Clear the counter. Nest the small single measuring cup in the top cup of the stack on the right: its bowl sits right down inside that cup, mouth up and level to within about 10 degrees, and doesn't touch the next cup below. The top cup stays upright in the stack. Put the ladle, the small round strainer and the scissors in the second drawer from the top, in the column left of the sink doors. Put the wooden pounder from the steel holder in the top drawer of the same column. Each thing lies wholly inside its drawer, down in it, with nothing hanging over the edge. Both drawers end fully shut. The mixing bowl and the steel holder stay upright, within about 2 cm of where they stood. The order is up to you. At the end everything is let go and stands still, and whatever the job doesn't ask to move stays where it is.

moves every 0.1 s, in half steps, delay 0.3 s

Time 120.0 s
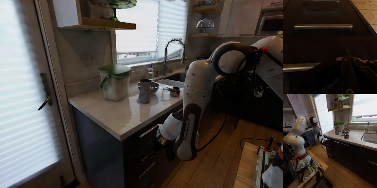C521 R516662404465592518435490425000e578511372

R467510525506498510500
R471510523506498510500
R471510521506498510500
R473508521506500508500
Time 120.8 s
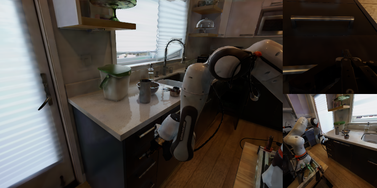C521 R512663407462591519436489424000e577514373

R484498512
R484498512
R484496512
R484496512
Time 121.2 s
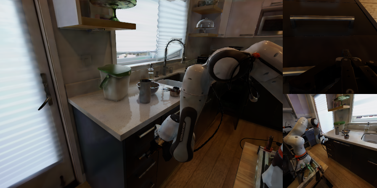C521 R511664408462590520436489424000e576515373

R484496512
R484496512
R502494496500500500500
R519492481498500498500
R547482455492498492529
R576472428488498486529
R588464417483498482537
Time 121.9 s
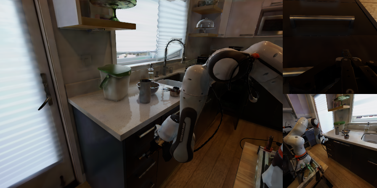C521 R511664408461590520436489424000e576515373

R590458417481500481528
R570464436483502482518
R553472456488502486509
R539482469492502490500
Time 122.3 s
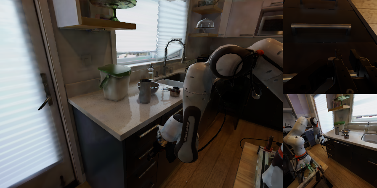C521 R517663402464592517437489423026e578512372

R533490473492504492500
R531496475492504492500
R529498475492504492500
R523494479494502494500
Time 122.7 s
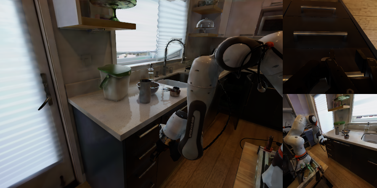C521 R520659398467593514437489423040e581506372

R514492486
R506494494
R502496498
hold
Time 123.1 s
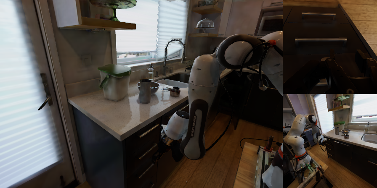C521 R524659396470595512436489424040e582505372

R498504502
R498504502
R496504502
R496504502
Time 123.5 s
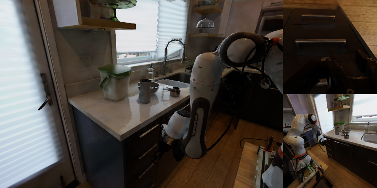C521 R524658395470595511436488424040e583503371

R496504500
R496504500
R496504500
R496504502
R496504502
R496504502
R496504502
R498504502
R498504500
R498504500
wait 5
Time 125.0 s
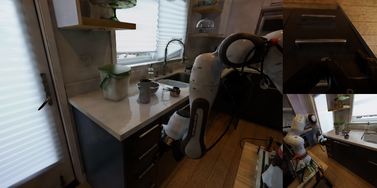C521 R524659395470595511436488424040e583504372

hold
hold
hold
hold
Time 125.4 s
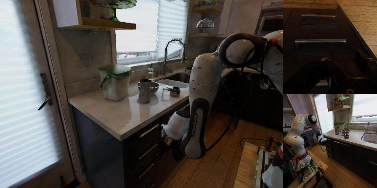C521 R524659395470595511436488424040e582504372

hold
hold
hold
hold
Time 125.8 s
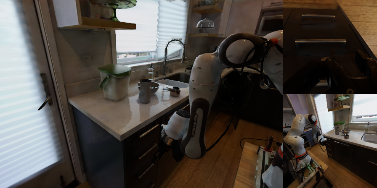C521 R524659395470595511436488424040e582504372

hold
hold
hold
hold
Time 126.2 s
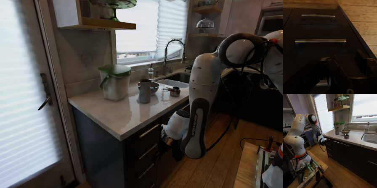C521 R524659395470595511436488424040e582504372

done
